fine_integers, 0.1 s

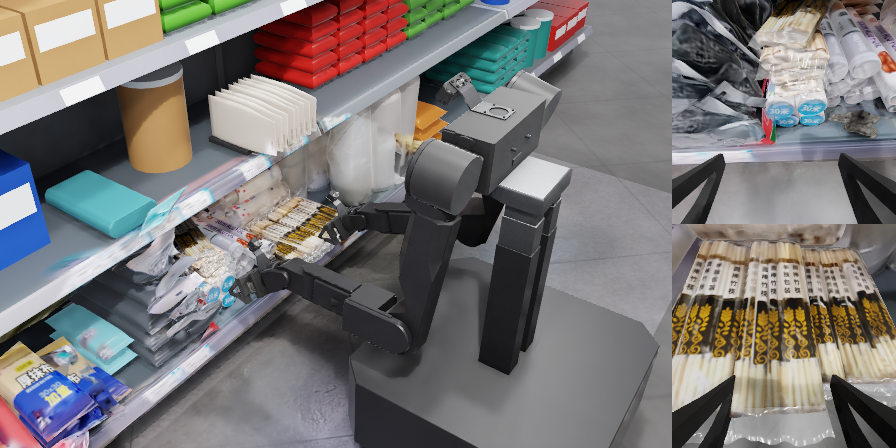R 637 -136 89, 78 0 -62, 1 -100 0, 79. L 605 266 168, 84 6 -54, 0 -99 -13, 99. Base. Camera -411 1288 1325, 48 -67 -56, -81 -58 0
63715,-13585,8948,28304,117,13632,7920,60538,26560,16816,-26650,974,-14448,9949,0,0,0

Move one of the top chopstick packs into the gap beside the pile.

63709,-13555,8943,28306,130,13632,7693,60543,26553,16844,-26650,950,-14461,9936,0,0,0
